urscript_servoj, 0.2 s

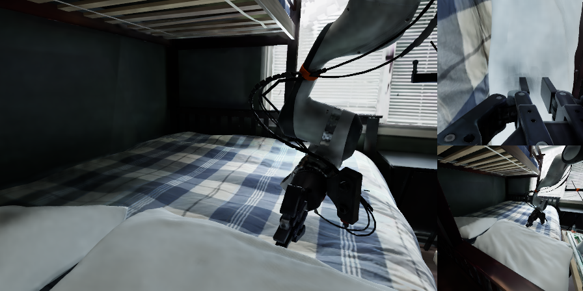R joints -14 30 -20 -131 70 98 -75, 442 -40 175, 23 89 -40, 8 40 91, 20. Camera 384 426 454, 36 -91 -21, -93 -37 0
servoj([-0.2438, 0.5189, -0.3449, -2.2920, 1.2280, 1.7126, -1.3131])
rq_move(197)

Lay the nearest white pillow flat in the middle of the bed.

servoj([-0.2673, 0.5303, -0.3591, -2.2663, 1.1871, 1.6706, -1.2905])
rq_move(255)
